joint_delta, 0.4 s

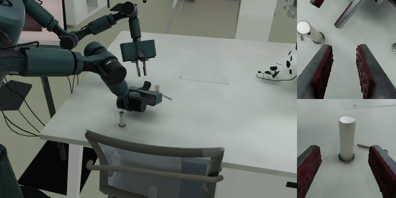R joints 9 110 95 42 -36 -39 7, 570 74 54, 66 66 -36, 71 -70 1, 42. L joints -163 -110 97 -68 -20 104 65, 548 151 115, 0 -50 -87, -100 1 0, 20. Camera 181 -1015 754, 27 80 -54, 95 -32 0

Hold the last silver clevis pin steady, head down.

R485504501485540496477501 L503501500498500500501501
